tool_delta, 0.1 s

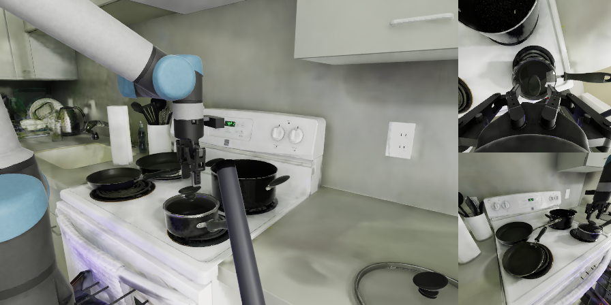R -101 235 688, 0 100 0, 52 0 -86, 61. Camera 378, 0 24 97, 100 0 0

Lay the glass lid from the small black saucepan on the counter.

R500501512500499501493
